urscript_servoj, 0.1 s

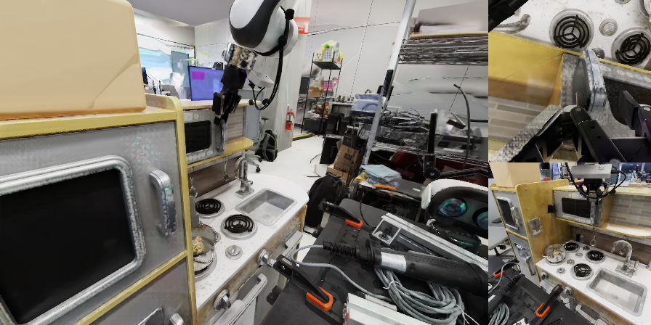R joints -28 26 26 -106 -6 147 -20, 711 -30 437, 29 10 -95, -32 95 0, 40. Camera 232 406 544, 60 -71 -36, -75 -66 5
servoj([-0.4924, 0.4560, 0.4602, -1.8535, -0.1058, 2.5638, -0.3516])
rq_move(139)

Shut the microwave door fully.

servoj([-0.4994, 0.4502, 0.4557, -1.8703, -0.1129, 2.5787, -0.3489])
rq_move(140)
